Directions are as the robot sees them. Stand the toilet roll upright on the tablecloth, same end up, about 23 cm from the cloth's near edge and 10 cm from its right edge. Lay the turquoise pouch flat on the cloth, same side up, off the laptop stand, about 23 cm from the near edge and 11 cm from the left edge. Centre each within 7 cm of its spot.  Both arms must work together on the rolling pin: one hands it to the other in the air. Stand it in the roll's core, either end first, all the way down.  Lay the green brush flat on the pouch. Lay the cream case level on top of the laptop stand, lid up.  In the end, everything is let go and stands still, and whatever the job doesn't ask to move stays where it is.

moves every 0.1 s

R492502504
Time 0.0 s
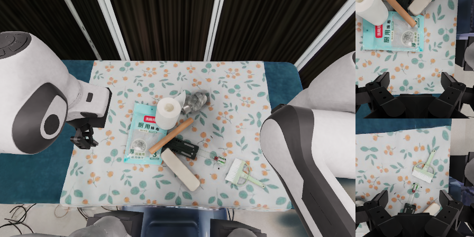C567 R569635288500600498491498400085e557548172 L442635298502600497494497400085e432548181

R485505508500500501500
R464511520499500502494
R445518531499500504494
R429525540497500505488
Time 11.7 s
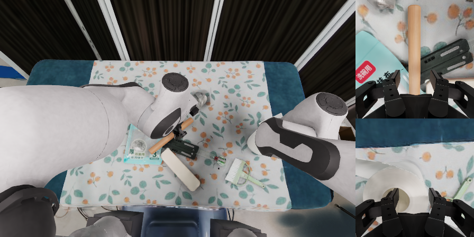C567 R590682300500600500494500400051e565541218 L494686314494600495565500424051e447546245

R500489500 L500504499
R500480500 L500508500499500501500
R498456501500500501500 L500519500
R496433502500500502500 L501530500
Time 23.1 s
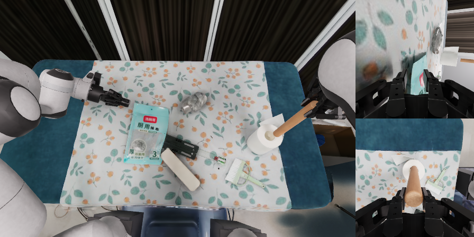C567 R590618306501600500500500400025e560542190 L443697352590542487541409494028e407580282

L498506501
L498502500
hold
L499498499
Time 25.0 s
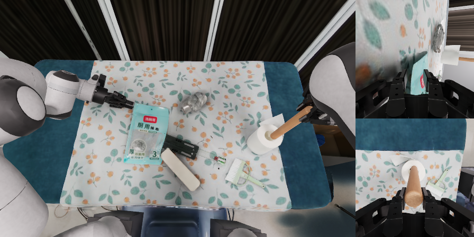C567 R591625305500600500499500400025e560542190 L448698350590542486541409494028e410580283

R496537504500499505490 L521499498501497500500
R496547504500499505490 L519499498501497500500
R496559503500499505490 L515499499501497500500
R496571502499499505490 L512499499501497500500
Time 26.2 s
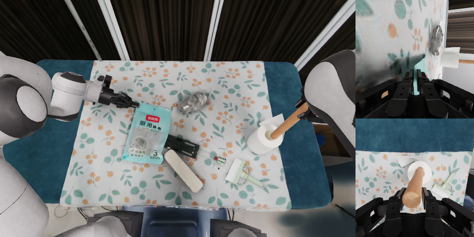C567 R591627309502600506499506400027e560542191 L454698349590542488542409494005e412578282

R494602490494500506540 L499500500500499500494
R493602490493500506540 L498502500500500500495
R493602490493500506540 L498498500499500498495
R494594490493500506533 L498493501499500497495
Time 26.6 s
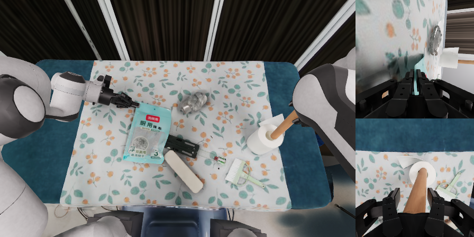C567 R591634310502600508500508400053e560541193 L454697349590541488541409495004e412577282

R500500500500500500521 L500500500500500500496
R500500500500500500509 L500500500
R499502495
R499503495
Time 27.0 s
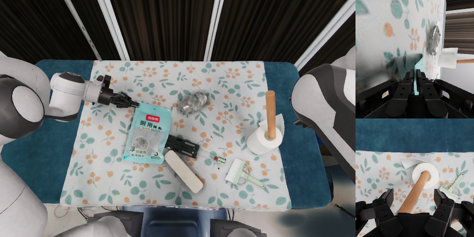C567 R591633312503599510500510401068e560541193 L454696349591541489540409495004e411577281

R500502495
R500501496
R500501496
R500501496
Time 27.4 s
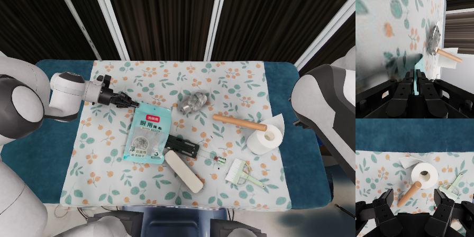C567 R591634311503600509500509400068e560541193 L454696349591541489541409495004e411577281

R500500497
hold
hold
hold
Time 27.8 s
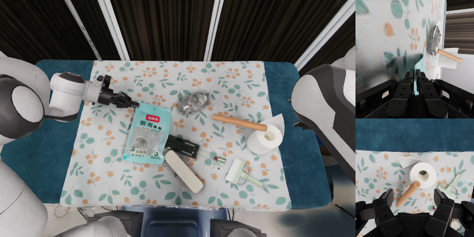C567 R591634311502600508500508400068e560541193 L454696349590541489541409495004e411577281

hold
L499499501500500499496
L498497502499500498496
L498483502499500492496
L499468501498500487496
L498457502497500483496
L496453503497500482497
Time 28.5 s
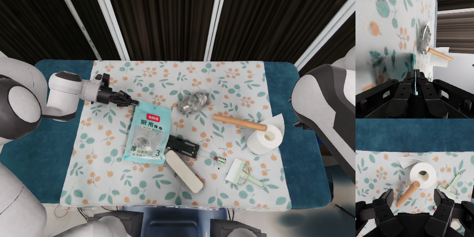C567 R591634311502600508500508400068e560541193 L455690348594533488533406496002e410576280

L495461504498500485500
L496467504498500487500
L499475505498500490500
L500481505498500492499
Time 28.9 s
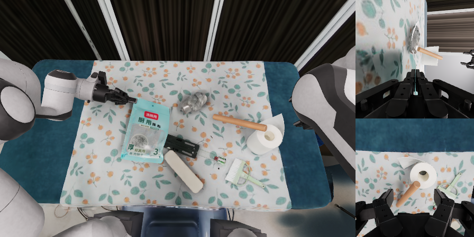C567 R591634311503600509500509400068e560541193 L454684348596526488526404496001e408576279

L500484505498500494499
L499485504498500494499
L499485504498500494499
L498486504498500494499
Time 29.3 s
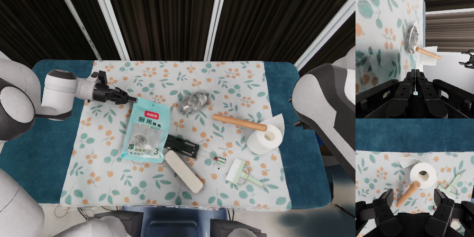C567 R591634311503600508500509400068e560541193 L455683348596524488524403496001e408576279

L498488504498500495499
L498493504498500497499
L499498503
L501502501
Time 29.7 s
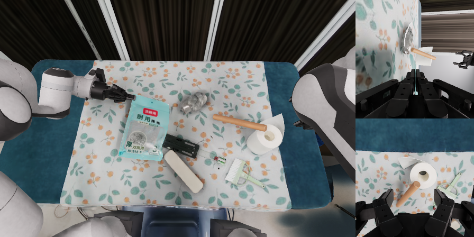C567 R591634311503600508500509400068e560541193 L454679349597522488521402497001e407576279

L502504500
L502504500
L501503500
L500502501
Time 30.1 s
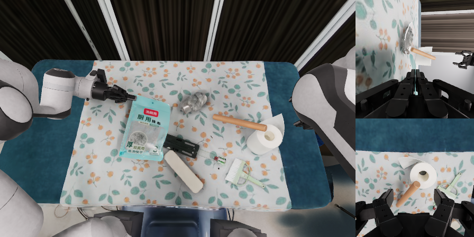C567 R591634311503600508500509400068e560541193 L454680349597521487521402498001e407577279

hold
hold
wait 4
L491498496
L482496494501500500499
